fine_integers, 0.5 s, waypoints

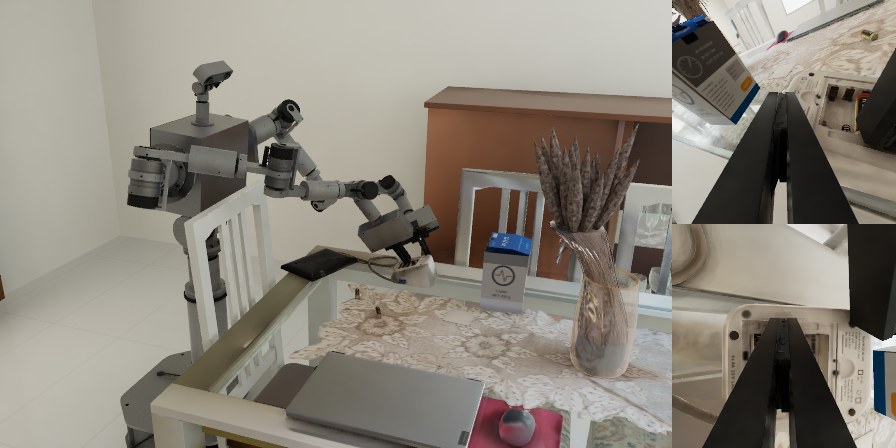R 564 110 59, 46 38 -80, 87 0 49, 0. L 618 133 86, 50 -82 -29, -83 -36 -43, 0. Camera 982 -1680 836, -32 88 -34, 94 34 0
56418,11014,5901,19403,21558,9435,0,61847,13336,8650,16865,-15465,16348,0

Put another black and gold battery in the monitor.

55029,10125,7872,19414,21571,9391,3300,61823,13342,8640,16861,-15474,16348,0
